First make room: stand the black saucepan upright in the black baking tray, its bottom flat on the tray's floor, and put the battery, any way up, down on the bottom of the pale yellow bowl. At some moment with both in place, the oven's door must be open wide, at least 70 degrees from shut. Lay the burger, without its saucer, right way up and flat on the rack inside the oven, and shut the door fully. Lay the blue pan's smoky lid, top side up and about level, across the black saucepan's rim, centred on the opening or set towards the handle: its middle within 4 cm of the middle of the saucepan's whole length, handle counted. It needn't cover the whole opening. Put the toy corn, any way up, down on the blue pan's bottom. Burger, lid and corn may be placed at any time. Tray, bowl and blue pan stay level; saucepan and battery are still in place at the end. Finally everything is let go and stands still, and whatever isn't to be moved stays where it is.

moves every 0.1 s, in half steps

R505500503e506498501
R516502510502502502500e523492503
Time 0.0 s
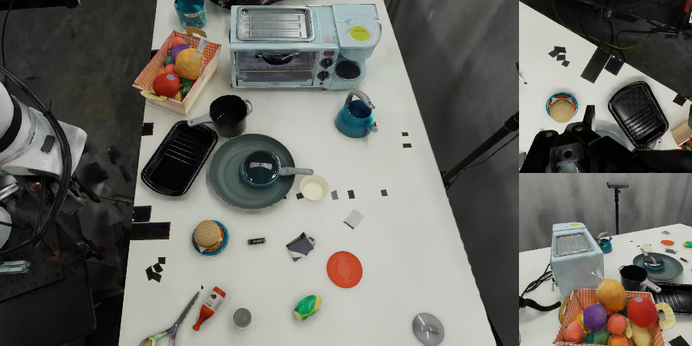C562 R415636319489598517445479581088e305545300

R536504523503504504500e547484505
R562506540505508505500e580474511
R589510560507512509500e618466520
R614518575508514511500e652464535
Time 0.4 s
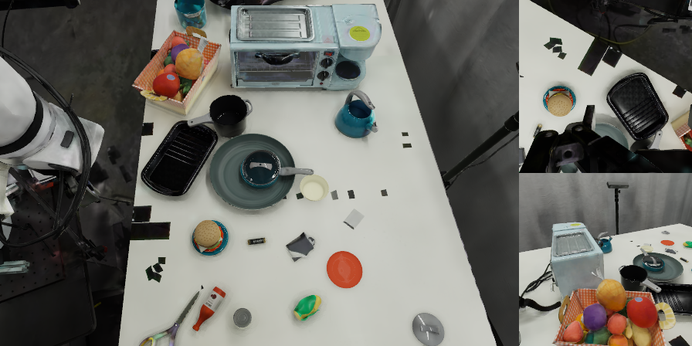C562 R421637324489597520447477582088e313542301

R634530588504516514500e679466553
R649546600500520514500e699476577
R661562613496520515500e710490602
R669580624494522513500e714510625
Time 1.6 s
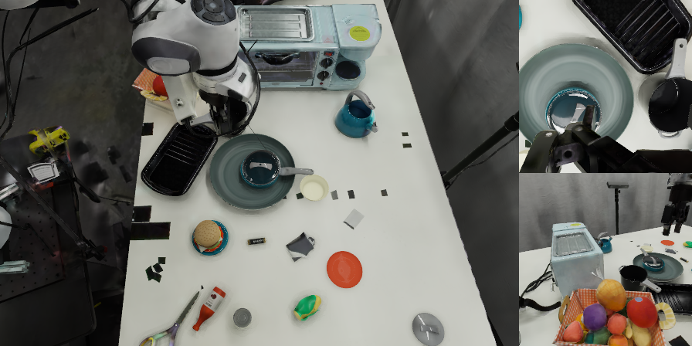C562 R472678384490599511464486592088e373559353

R566610626484502484500e531624633
R554592608486500486500e517612609
R542570585490500487500e510592583
R536544557493500491500e506568556
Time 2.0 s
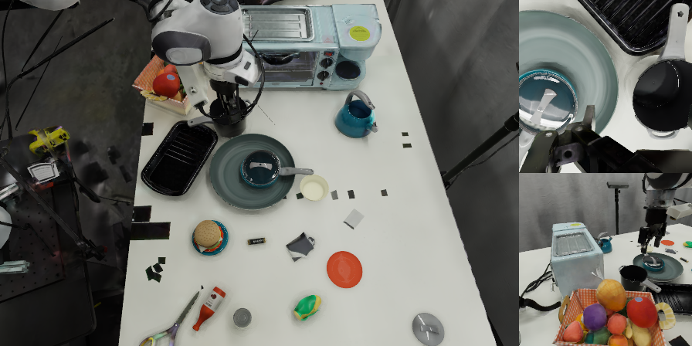C562 R476693399496600504462495592088e376573368

R531522532497502492500e506542531
R526504514499504496500
R521496507
R517492506
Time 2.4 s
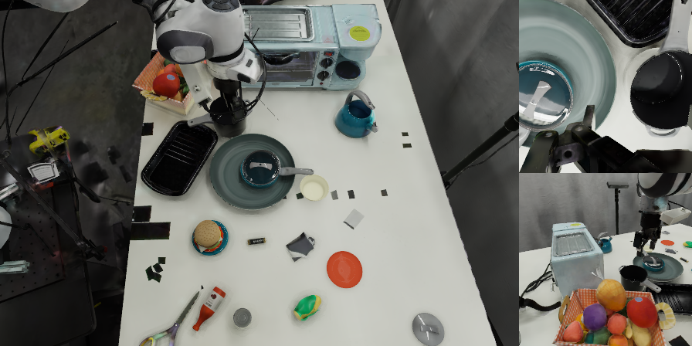C562 R478695401498600502461497592088e376577371

R513494506
R509496507
R507500507
R503502504
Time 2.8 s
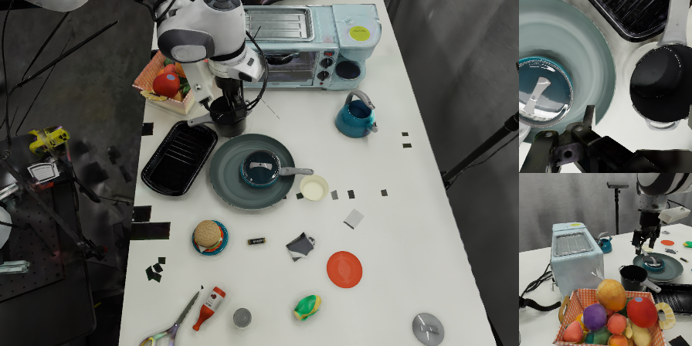C562 R479694402499600504463496593088e376577371

hold
hold
hold
hold
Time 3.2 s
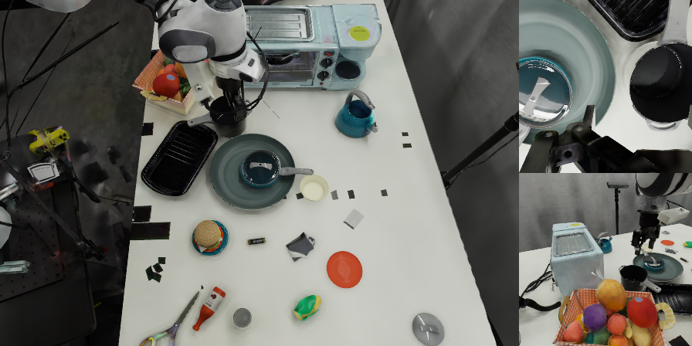C562 R480695402499600503463496593088e376578372

hold
hold
hold
hold
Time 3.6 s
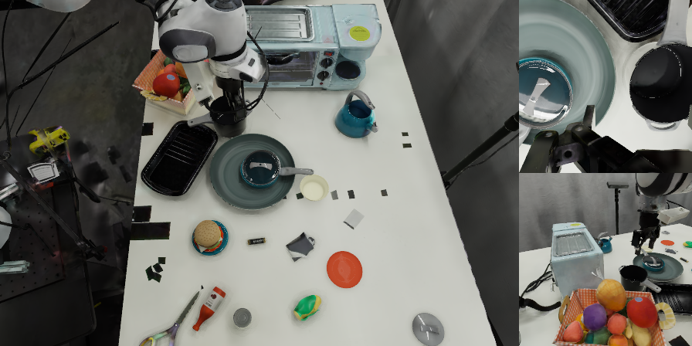C562 R479695402498600503463496593088e376578372

R498524502500510500460
R494550503500520500460
R492582503500530500460
R493606505498536498461
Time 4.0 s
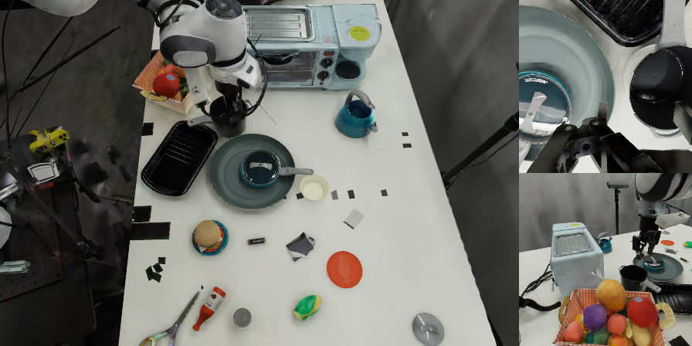C562 R478700402496600504473495596062e377581373

R497608505497528496470
R500600502497518494479
R504578501499510494488
R508558503501506494500
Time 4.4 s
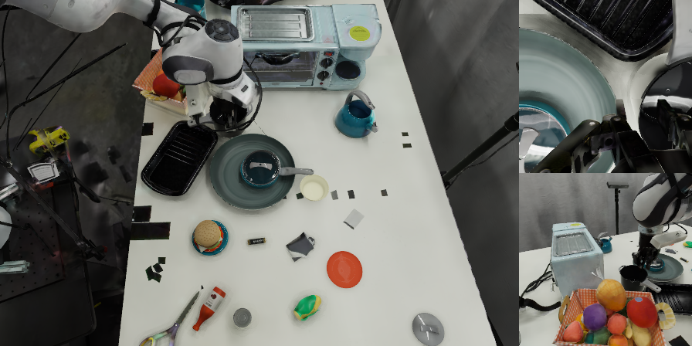C562 R475715402496600502483497598036e378588377

R512532502503502493500
R515516504503502493500
R513506504503500493500
R513502506503500495500
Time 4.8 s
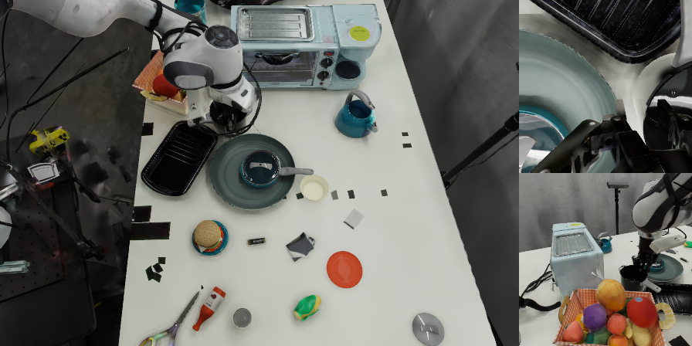C562 R476717402497600502483497599036e379590377

R511502505
R509502505
R507504503
R504502501
